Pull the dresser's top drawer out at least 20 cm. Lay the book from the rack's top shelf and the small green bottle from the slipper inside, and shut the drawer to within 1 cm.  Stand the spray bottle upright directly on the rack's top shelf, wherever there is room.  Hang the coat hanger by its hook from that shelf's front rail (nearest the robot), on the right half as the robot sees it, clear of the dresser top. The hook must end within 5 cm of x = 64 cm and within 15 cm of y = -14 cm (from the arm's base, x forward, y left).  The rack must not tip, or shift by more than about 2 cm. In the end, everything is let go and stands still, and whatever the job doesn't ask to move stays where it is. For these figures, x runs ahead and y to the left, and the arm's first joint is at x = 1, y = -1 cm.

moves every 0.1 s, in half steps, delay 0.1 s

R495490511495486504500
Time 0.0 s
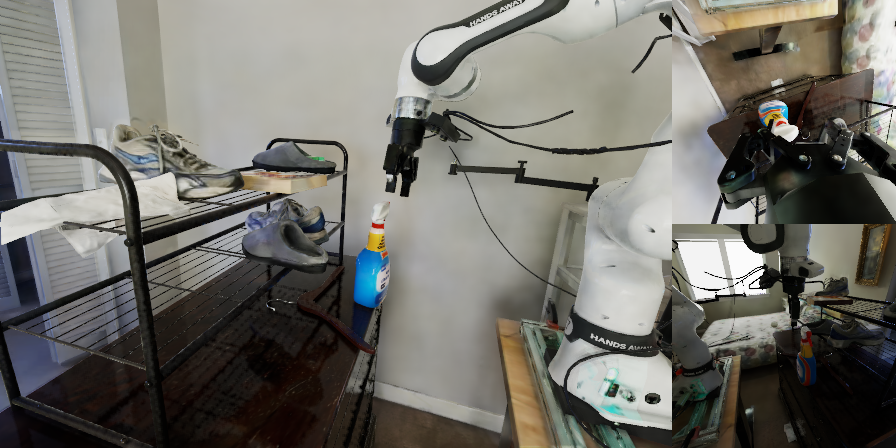C515 R538537441489597479446476419088e639446383

R491480519490472507500
R484468532482454513500
R476456542476442515500
R470456547475436521500
R467460549478432524500
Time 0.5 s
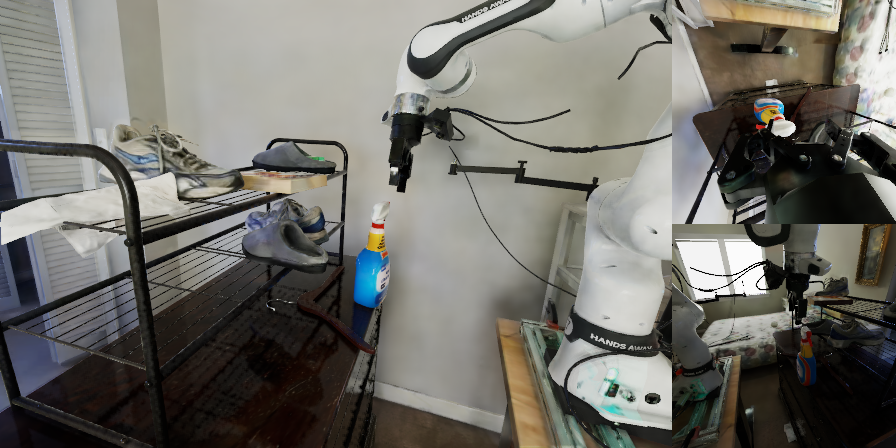C515 R538533445488594468470465411088e634446387

R468474541485432531500
R470482534490432537500
R477492522495434544500
R482498516497438550500
R487500509499440553500
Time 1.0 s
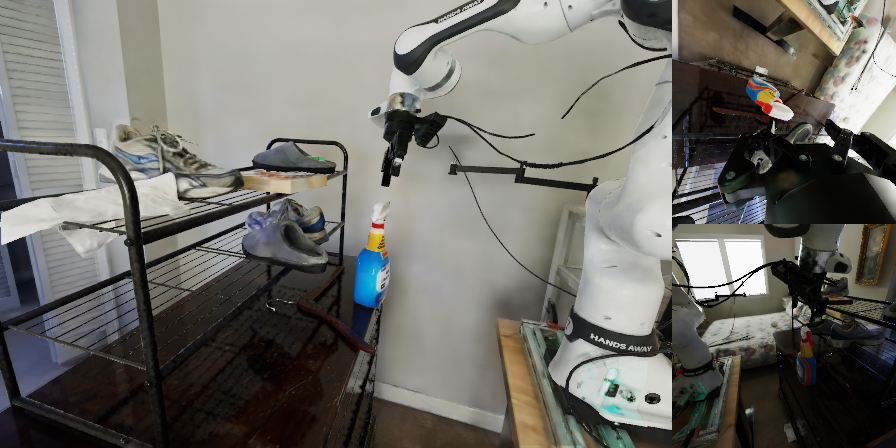C515 R534531451483589457511459410088e626446393

R489502508500442554500
R489504505500442554500
R490508503500444554500
R490510503500444554500
R491510502500444554500
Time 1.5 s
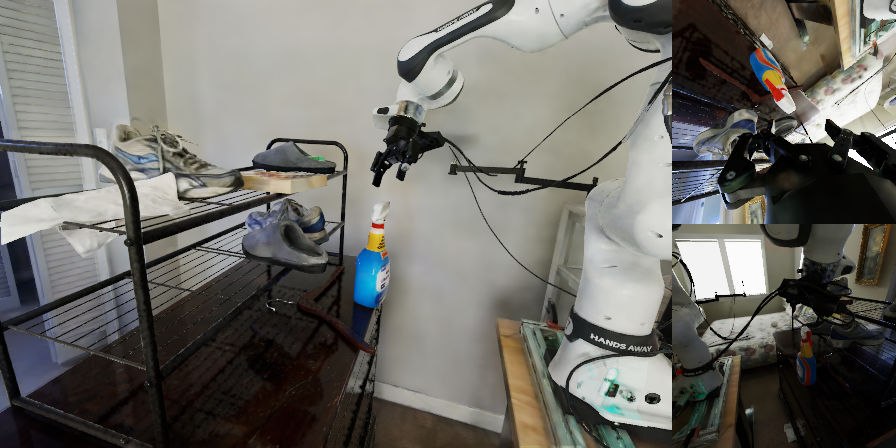C515 R532532453471581449558472423088e624447396

R490510503502444553500
R491508504502446553500
R489504505502454546500
R489500508501460539500
R489496508500472527500
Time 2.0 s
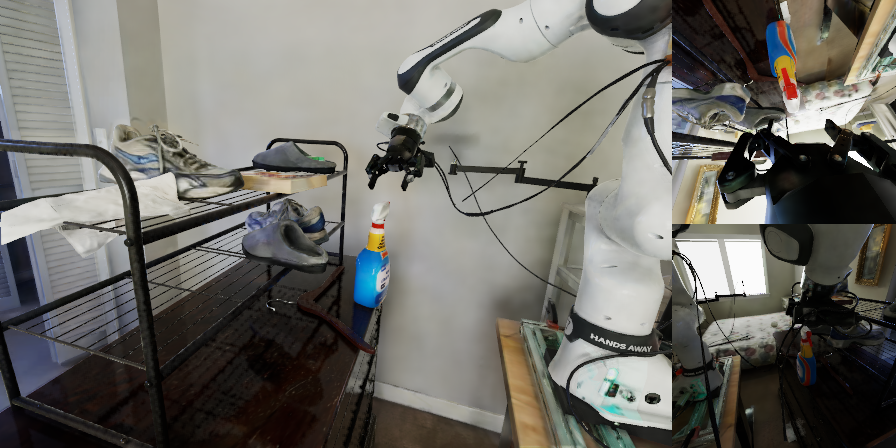C515 R532535452466573440582492443088e620447398

R490492507499484516500
R493490508500490510500
R495488506500494507500
R495488506499496506500
R496488505499496506500
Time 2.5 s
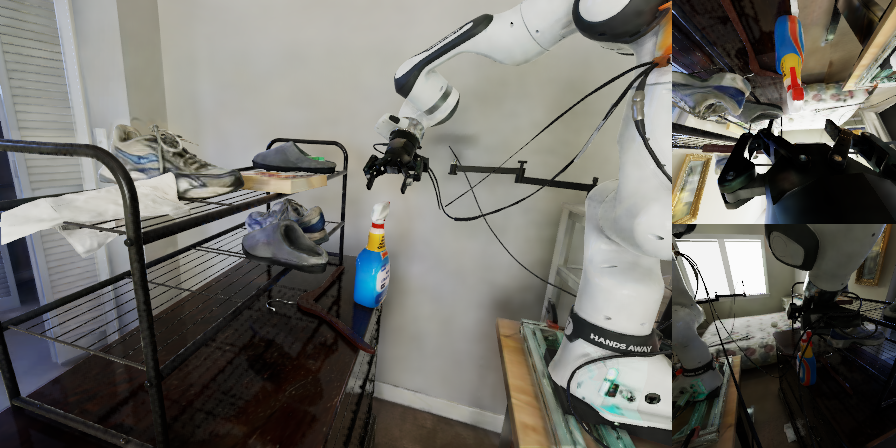C515 R531536453466571438587498450088e617448400

R496490505
R498496504
hold
hold
hold
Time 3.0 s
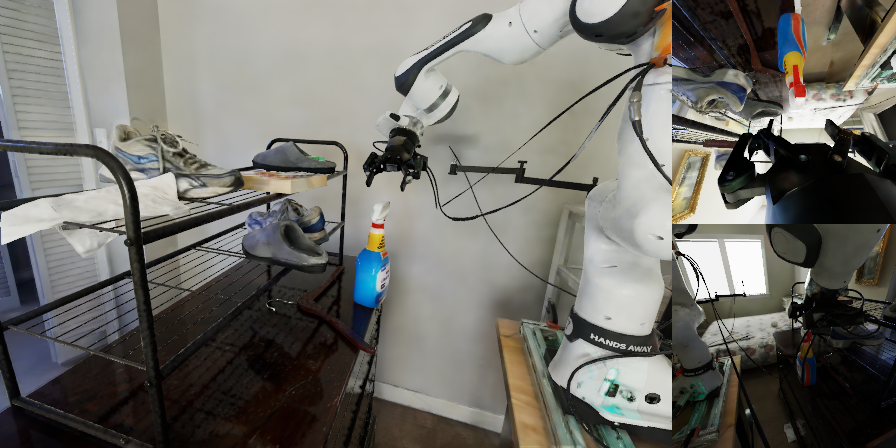C515 R531535453465570437587500451088e616448400

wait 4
R497520492
R492542486
R490564480
R488580477
R488586477
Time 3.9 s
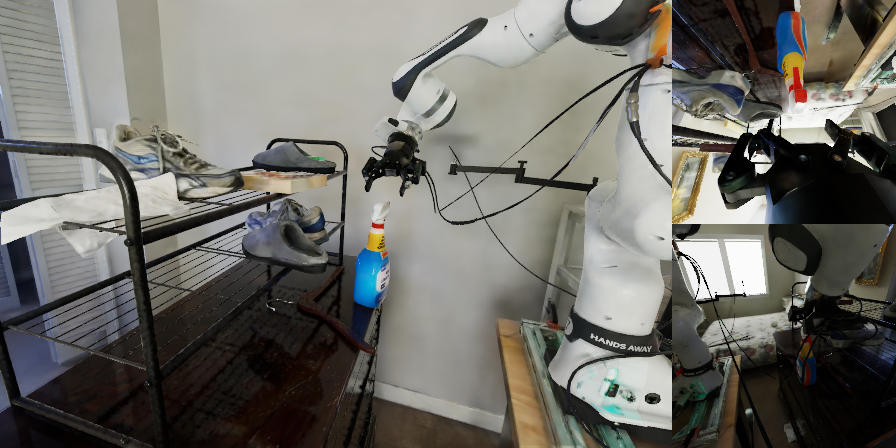C515 R530540451466569436588499452088e614449401

R487586475
R490562483
R492540489
R496516495503502500460
R497504500504502502460
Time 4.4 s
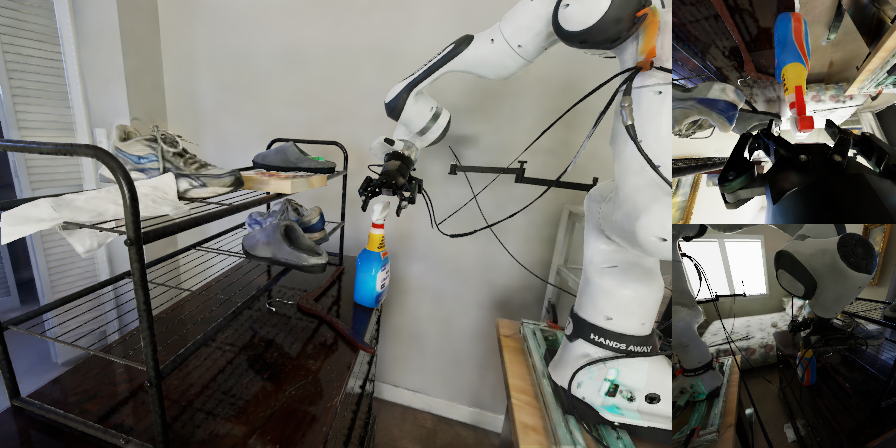C515 R529550449467569435588498452086e611450402

R497502500504502502460
R497502500504502502460
R497502500504502502460
R497502500504502502460
R498502497503502500460
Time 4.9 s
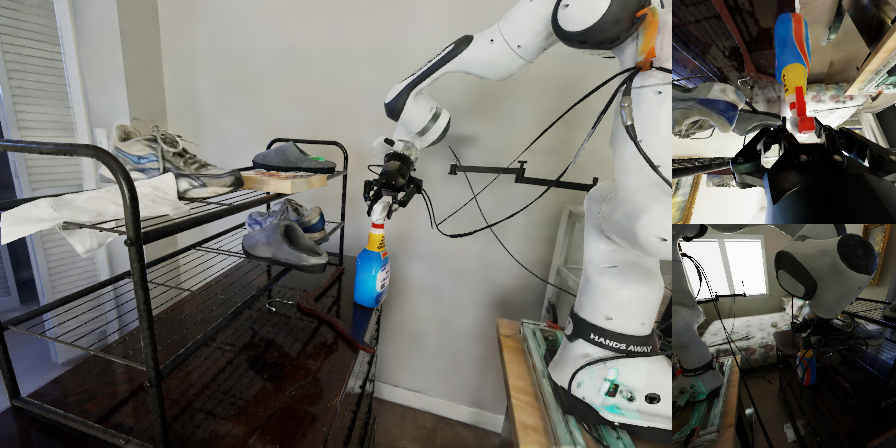C515 R529550449466569436588499452039e611450402

R499500496503502500462
R499500496501502502467
R500500497500502500467
R500500497500502500467
hold
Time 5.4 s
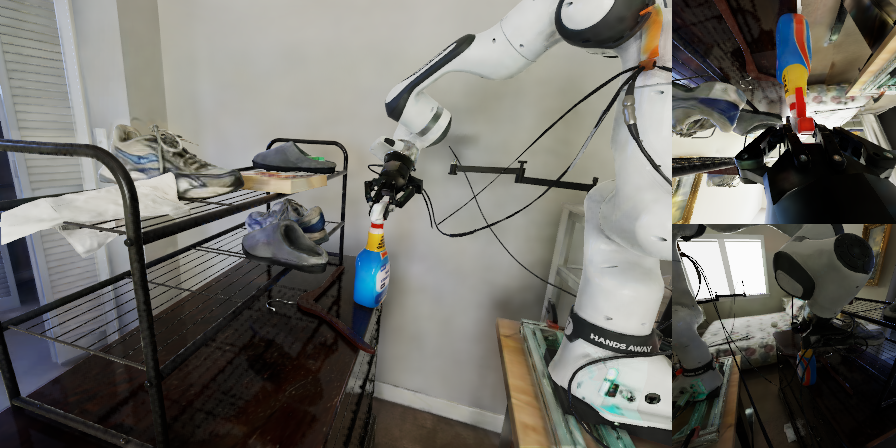C515 R529550449465569437588500452034e612450402

hold
hold
hold
hold
R500470500
R500440500499504498490
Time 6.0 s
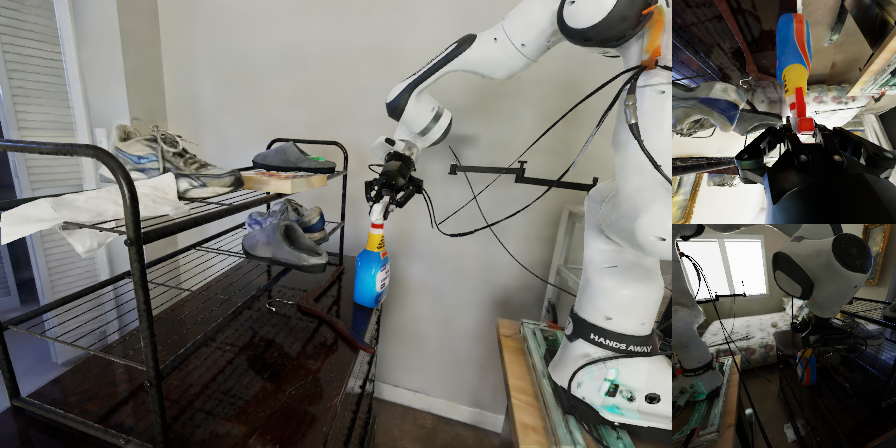C515 R529550449465569437587500451034e613449401

R500392503498510497490
R501344504498518497490
R502302506496522495490
R508280504495524496490
R513274501494524495490
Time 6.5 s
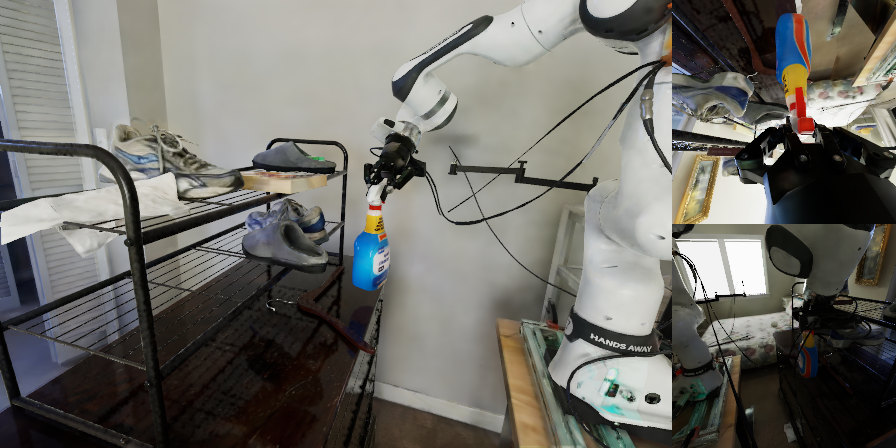C515 R526531450460570441581497442034e621447397

R514278499492524493490
R516288501494524492490
R512294503493524490490
R511298505495524489490
R510300507495524489490
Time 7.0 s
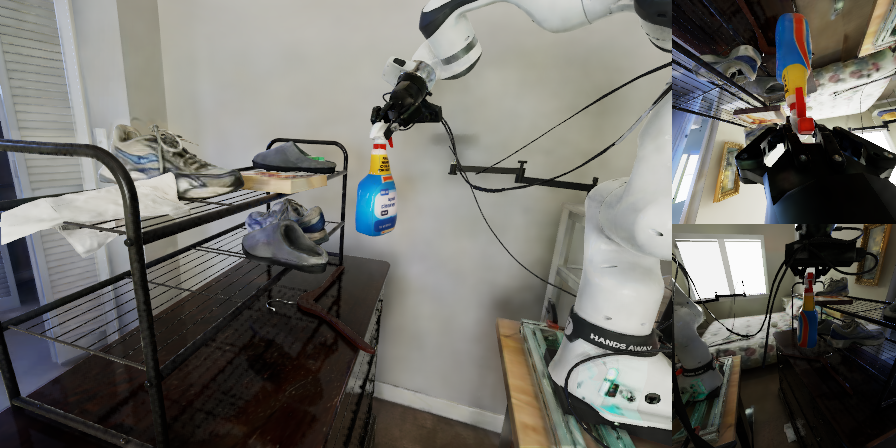C515 R526498450452569446571494430034e633446392

R503312510496526488490
R497322512496526488490
R471348519497530490490
R447370526498534491490
R410406536501540494490
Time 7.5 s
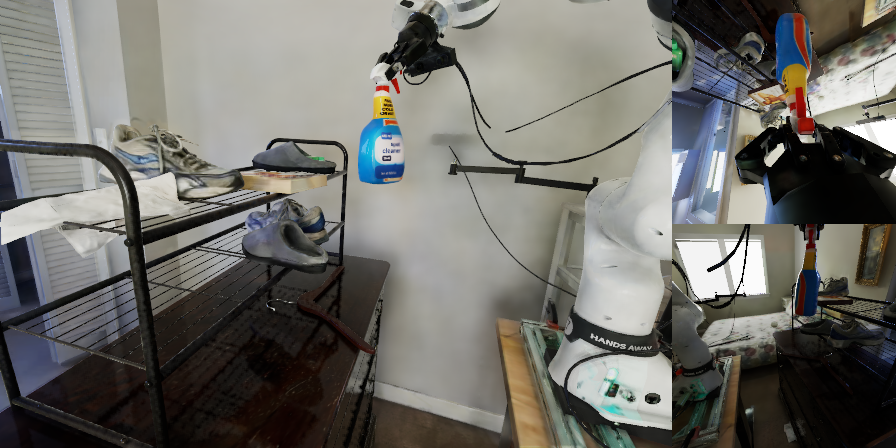C515 R524468451445569454557490418034e634446391

R377434548502544496490
R347460558506550498490
R329474564507552500490
R321480564509554498490
R320480565510554500490
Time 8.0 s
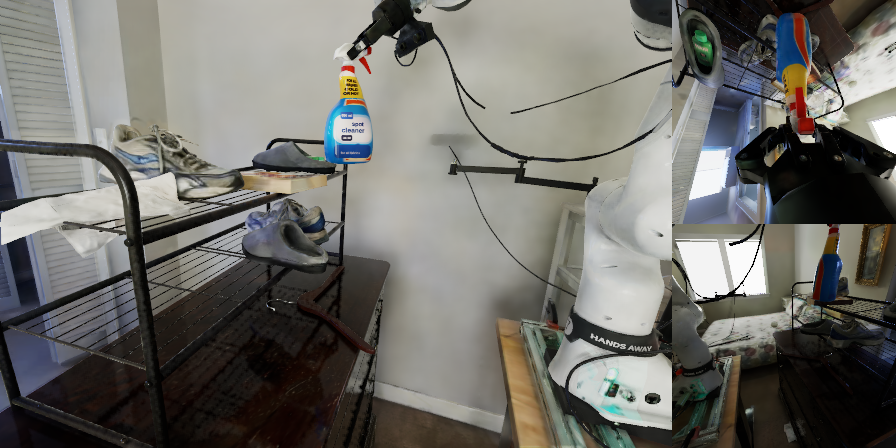C515 R498460458433570475527492404034e624446392

R323476566510556500490
R321472567511556502490
R328474567511554502490
R330476565510552503490
R354494558510540503490
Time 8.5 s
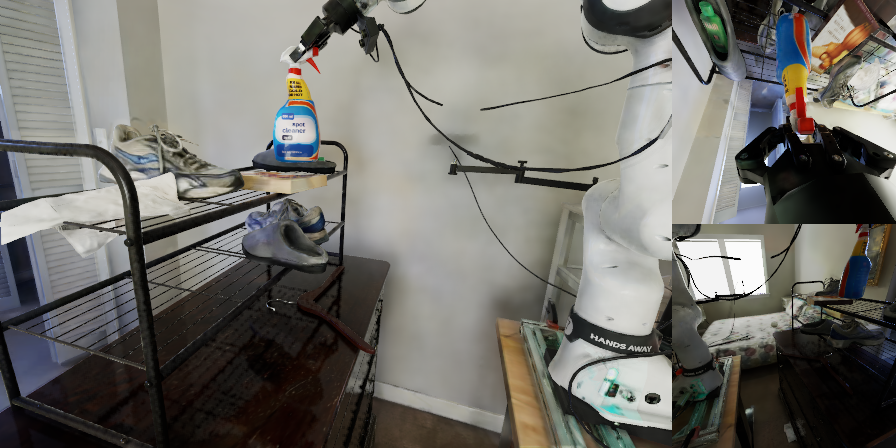C515 R470461466429571499497495400034e609449395

R375510549510530503490
R405522540508518501490
R428528533508512501490
R455508526508506501490
R473488520508504501490
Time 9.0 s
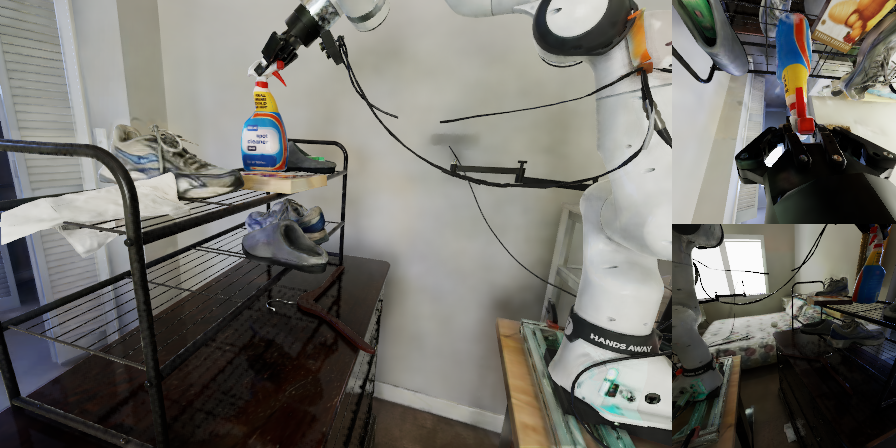C515 R451471471430570510482497402034e594455399

R485472513508502501490
R491466512507502502490
R493468510506502501490
R493472510506502501490
R494476512506502501490
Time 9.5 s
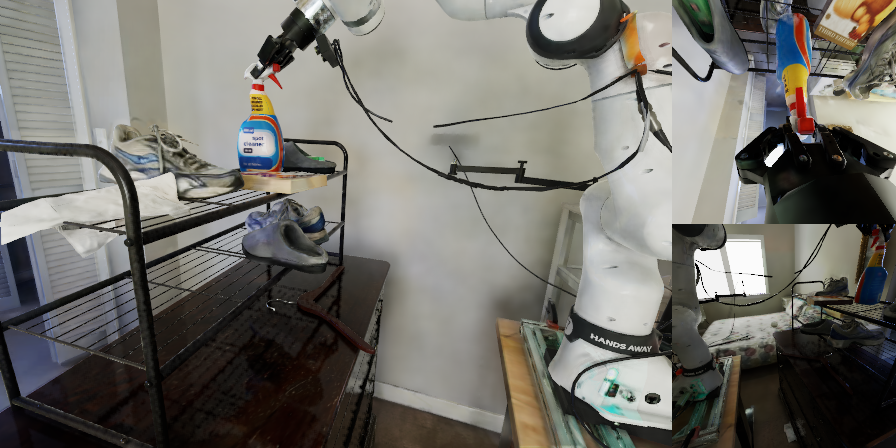C515 R449470471429570511482497402034e592456399

R495486511
R498494507
hold
hold
hold
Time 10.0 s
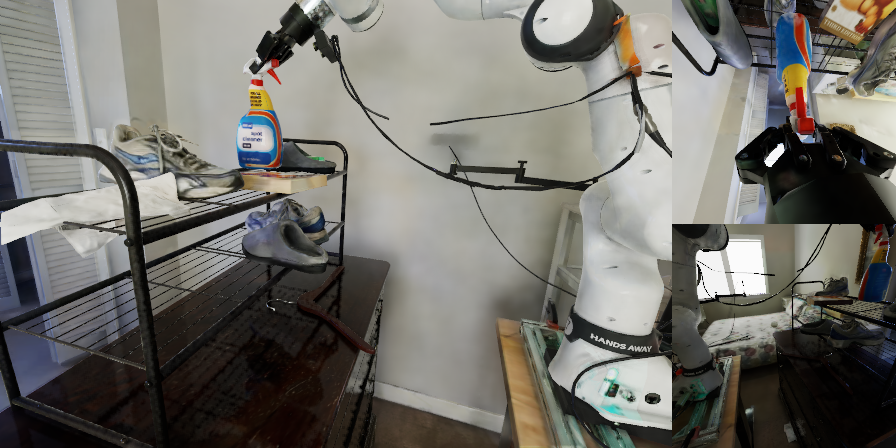C515 R448467473429569514481500402034e590457400

R503500498
hold
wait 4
R503518498
R504536499
R504544499
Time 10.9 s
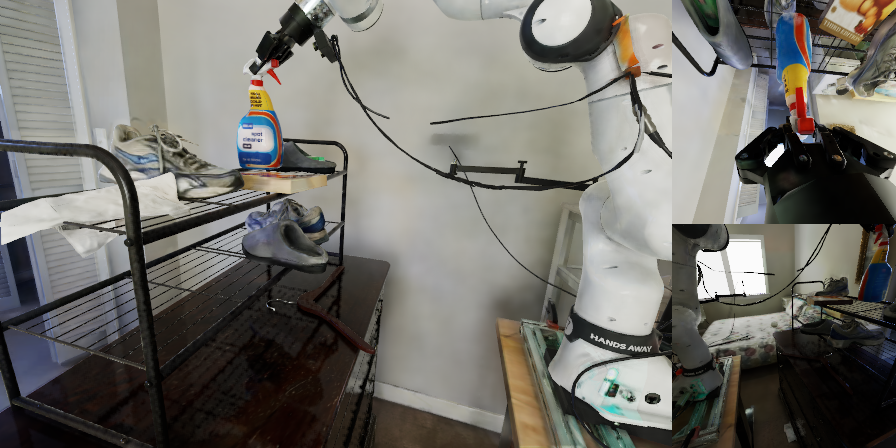C515 R449468473429570513481500402034e590457400

R504546499
R503530498
R504516495
R505508494
R507506492
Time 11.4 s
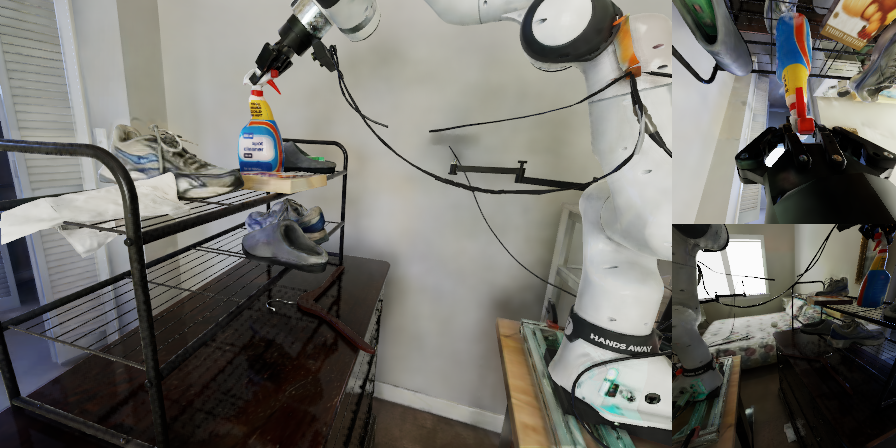C515 R448473474430571514480499402034e590457399

R505506494
R505506494
R505506494
R505506494
R504506495
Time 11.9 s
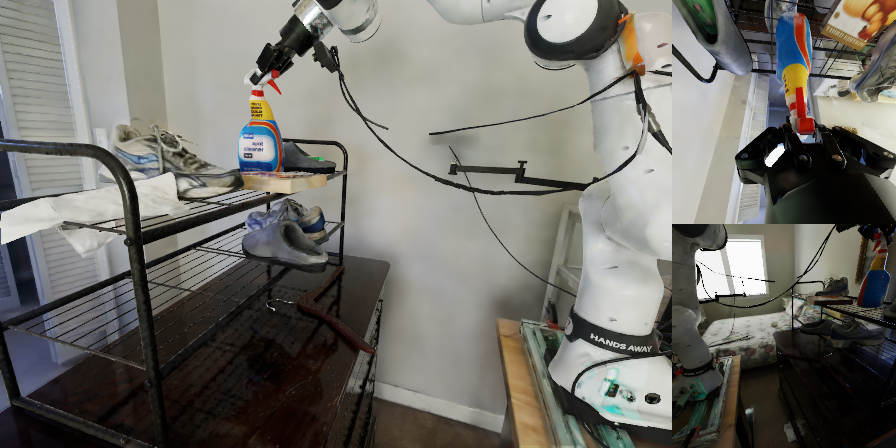C515 R449473473429569514480500402034e592456399

R500506497
R499506498
R497506500
R497506500
R497506500
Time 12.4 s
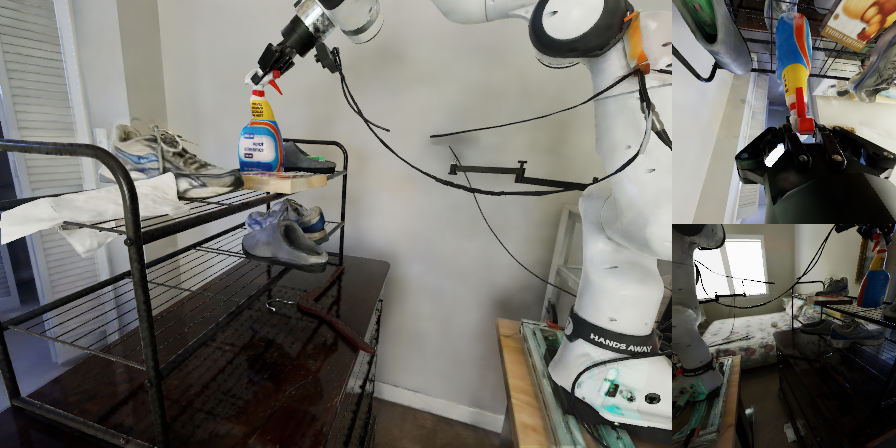C515 R449473473429569514481500402034e593455399

R498506501
R498506501
R498506501
R498506501
R498506501499500498540
R498506501499500498540
R498506501499500498540
R500506503500500497540
R529496499500502497538
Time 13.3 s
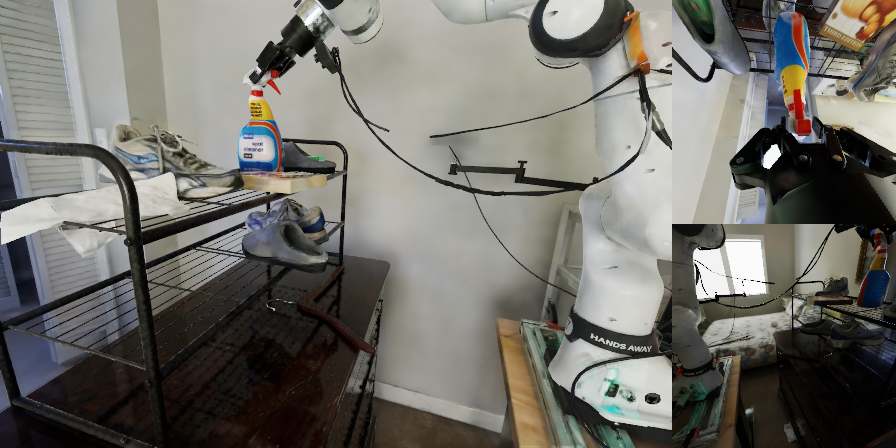C515 R449473472428569513481499402055e593455398

R555484494500502497529
R588476488500500497520
R613470482499500496511
R634496486495498494500
R646526492491494494500
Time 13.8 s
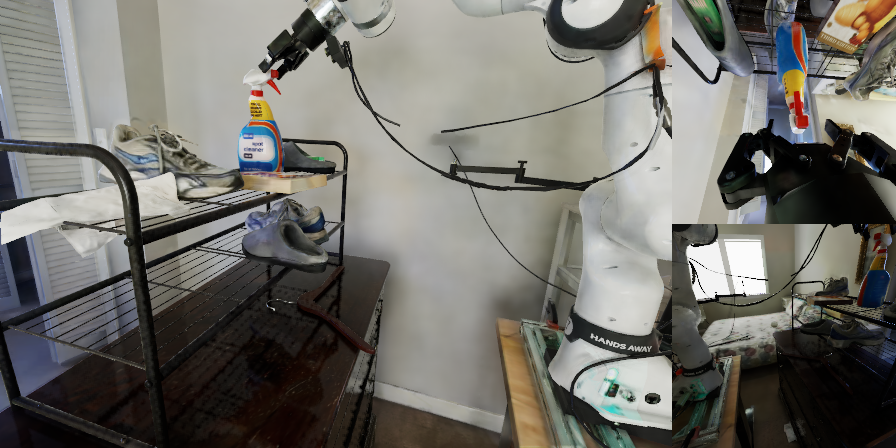C515 R459468472428568513481498402088e601452397

R656570507484492492500
R659600514480488493500
R662616518475488493500
R660620519474486495500
R654620514474488495500
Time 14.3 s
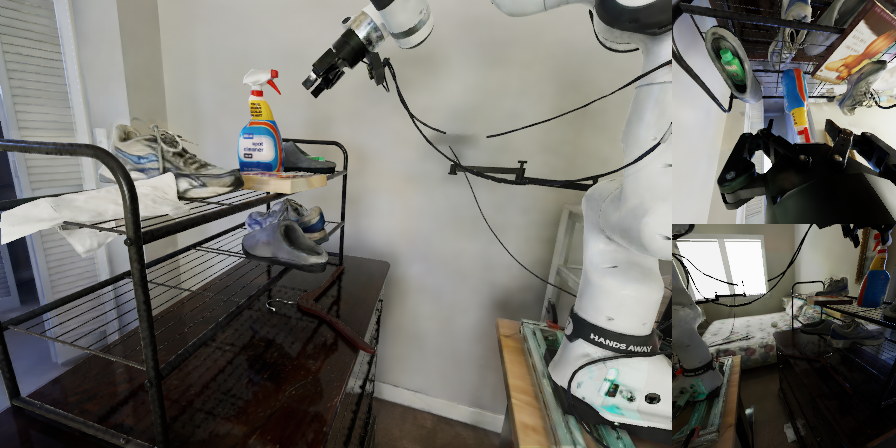C515 R483481476430572502485488402088e616447394

R649618510475488496500
R637622504478490497500
R628626503480492497500
R618634498484496495500
R608640495486498495500
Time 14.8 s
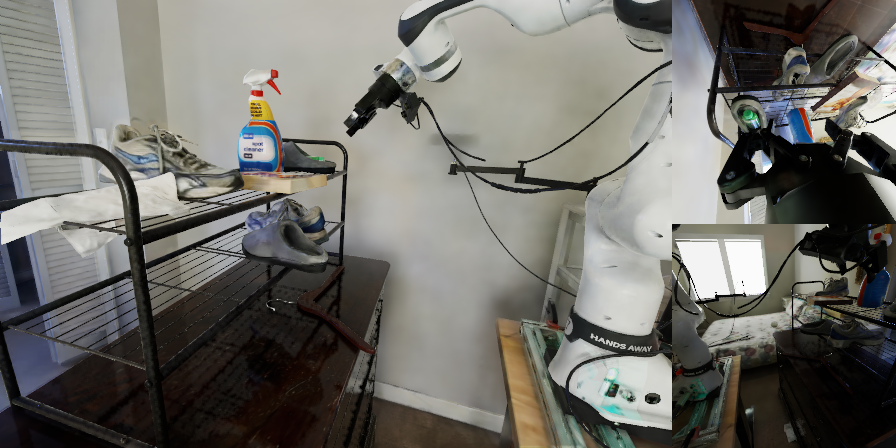C515 R511506482434574488488474404088e626446394

R599648489490500493500
R591652488492502493500
R583658491495504494500
R577662490500506493500
R575668494501508492500
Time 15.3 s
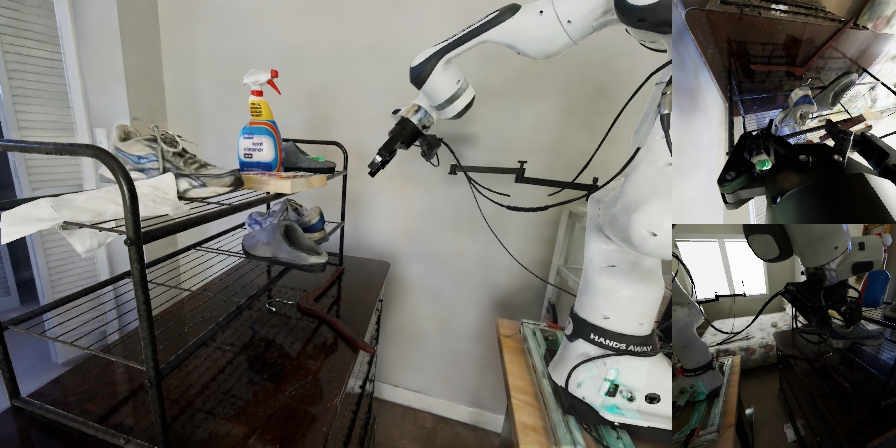C515 R527535481438576483486468406088e627446395

R574672496503510490500
R573674498502510489500
R573676501502510489500
R572676504503510488500
R572676507503508488500
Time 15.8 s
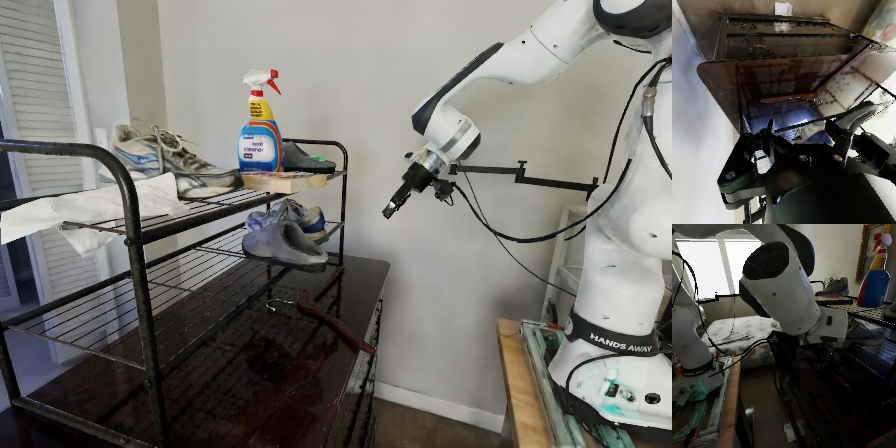C515 R538563479440579486480468407088e622447398

R568674508508508487500
R562672509512506486500
R550666511518506487500
R539660509522504486500
R526650508526502488500
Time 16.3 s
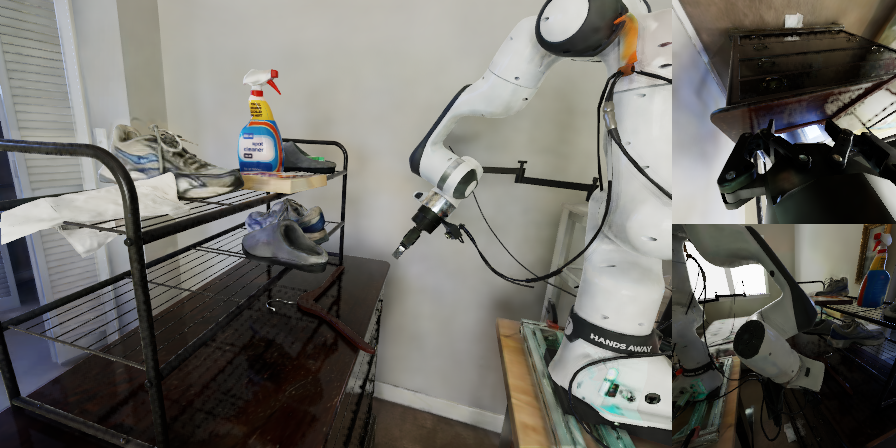C515 R548592478442581493473473407088e606453406

R518640507529502489500
R513632511530500490500
R509626516531500492500
R509612518528500491500
R509602518526500491500
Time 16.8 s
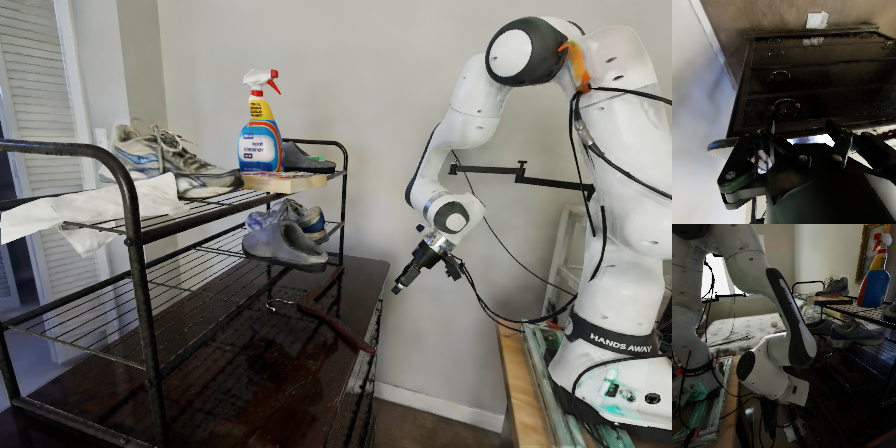C515 R550616476444582508470489405088e589463413

R506570518520498493500
R503540518512496496500
R499518516508496497500
R498504514
R498498511
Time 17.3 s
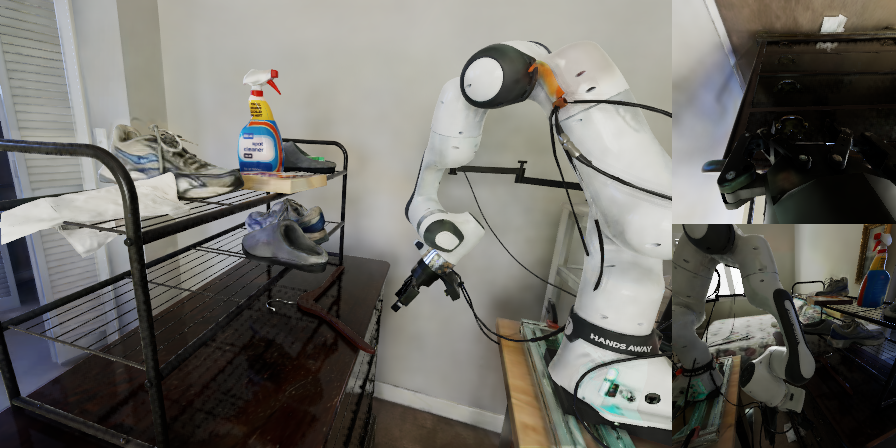C515 R551627477446583515470498405088e580471416

R500498510
R500500507
R504500505
R505502504
R504502502
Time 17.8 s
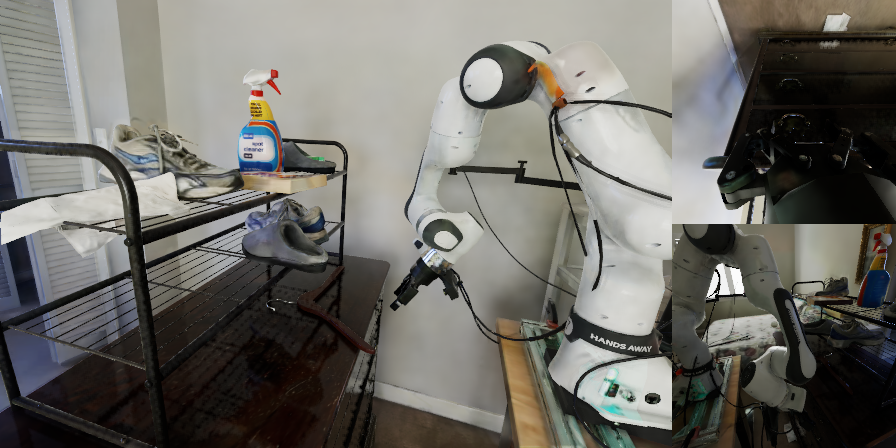C515 R551626478446583516471499404088e580471416

hold
hold
hold
hold
hold
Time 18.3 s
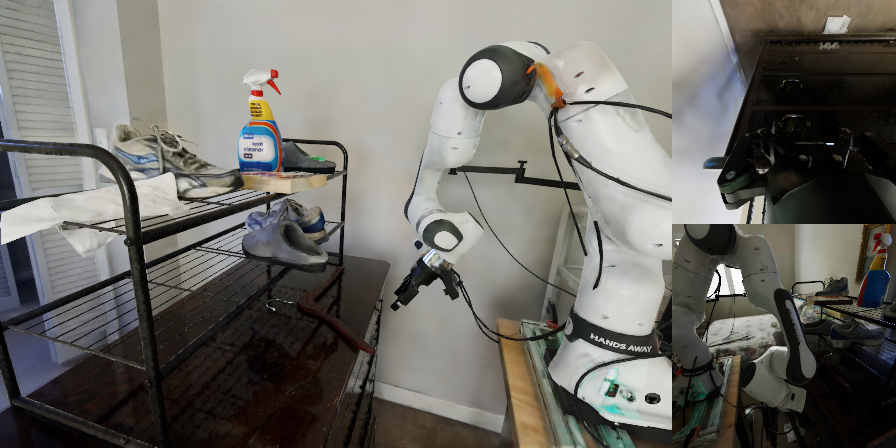C515 R551627478447583516471500404088e579472416

R491514504
R482528509
R473540510498500501492
R467550509498500501492
R464542509497500500494
R463532507
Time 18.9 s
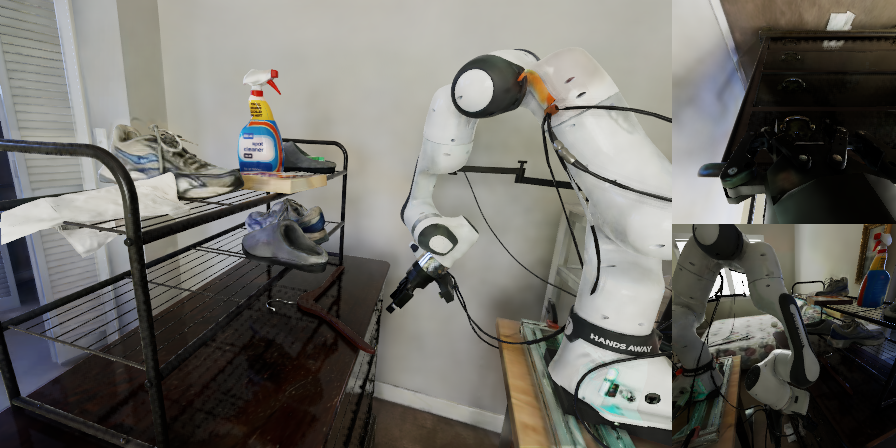C515 R548632480447583517471500404080e576475417

R463518507e474524495
R463506507e478516491
R474502505
R484502502
R496502501
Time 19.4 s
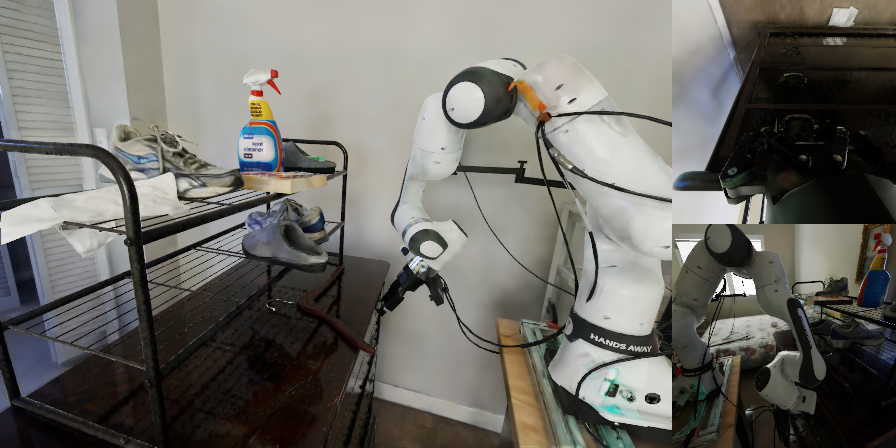C515 R541633481446583516472500404081e572479417

hold
hold
R503500500497504500494
R504502499497502500494
R503502498497502500487
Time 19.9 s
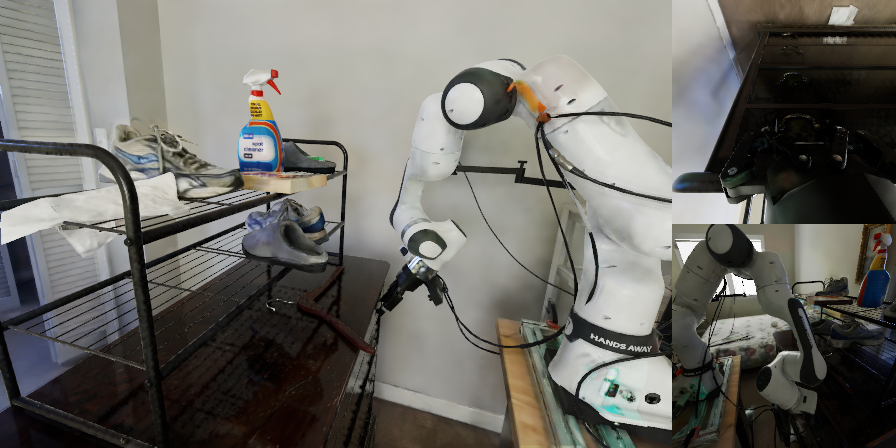C515 R542634482447583516471500404074e572479416

R502500499498500501492
R500500497500500500460
R502500499500500500460
R515500494500500500460
R529500489500500500460
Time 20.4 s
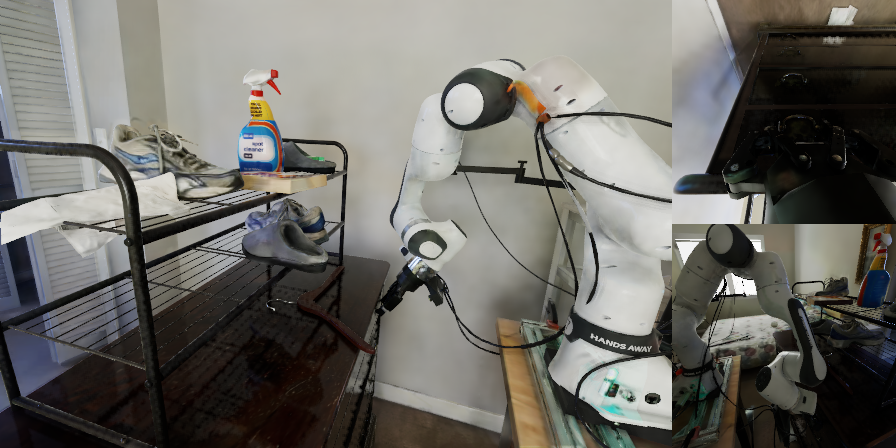C515 R542634482447583516470500404072e572479416

R554500483498500494490
R575500474496500491490
R606498465494500485490
R630498457493500480490e520472490
R644498454492500476490e522470489
R651498452491500474490
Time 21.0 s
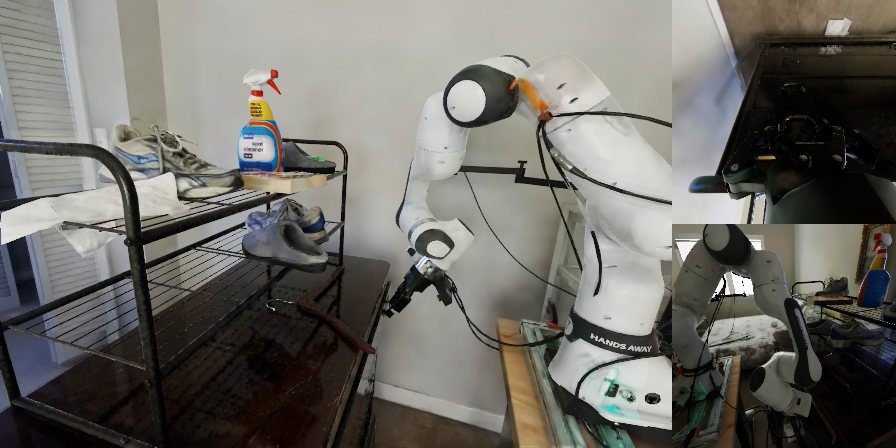C515 R552634479451586515470499404072e573477416

R651498452491500474490
R648498451493500473490
R646498452491500472490
R643498452491500472490
R643498452491500472490
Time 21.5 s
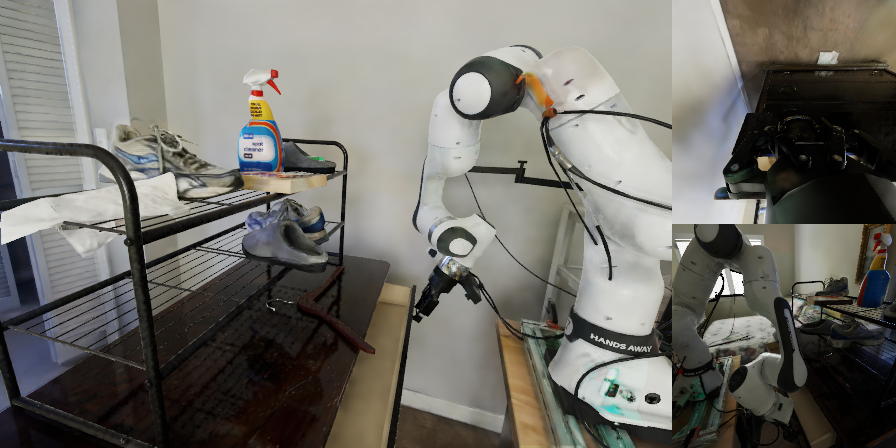C515 R573634472462592511470499404072e576474415

R643498452491500472490
R643498452491500472490
R643498452491500472490
R639498453493500478490
R634498453495500484490
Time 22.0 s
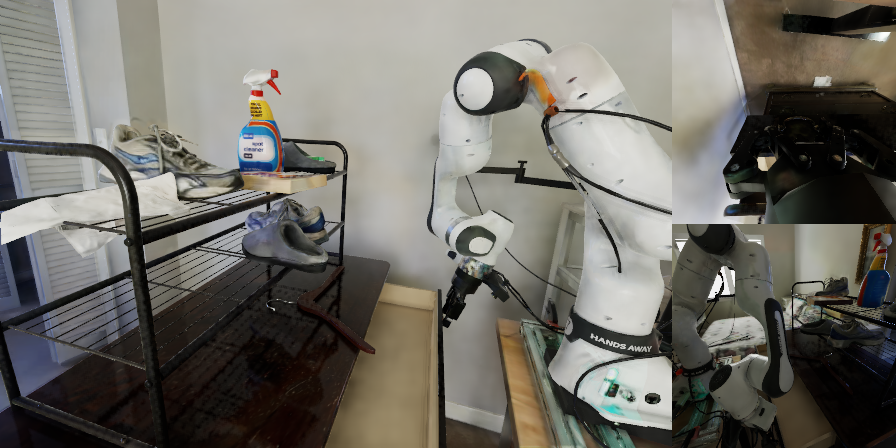C515 R592633466474596507470499405072e578472415

R621500458497500490490e513498515
R610500461497500492490e511500515
R582500470
R555500477
R529500486
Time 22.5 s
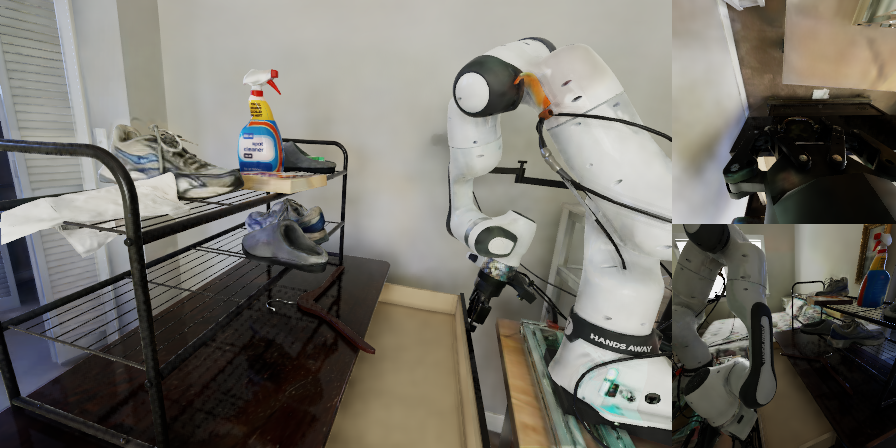C515 R607633462478597506470499405072e579472417

R511500492
R508500491e494502495
R508500491e494502495
R508500491
R508500491
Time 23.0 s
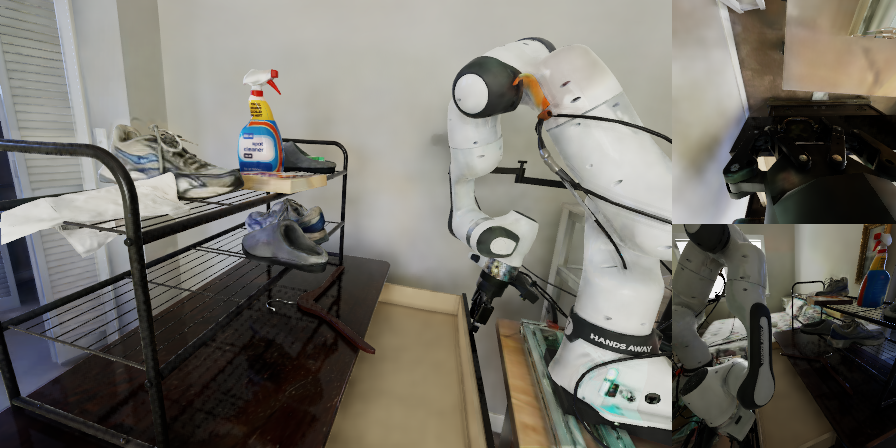C515 R607633462478597506470499405072e579472417

R508500491
R508500491
R508500491
R508500491
R508500491
